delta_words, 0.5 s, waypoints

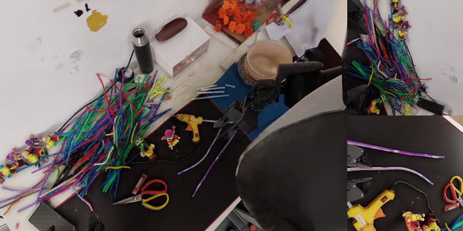R 164 723 153, -43 83 -36, -81 -18 56, 17. L -255 531 -94, -27 61 75, 94 1 34, 92. Camera 754, 0 95 31, 100 0 0

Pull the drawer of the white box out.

R left 10 up 48 away 85 tipnear 3 cw 26 tipleft 6 open 1
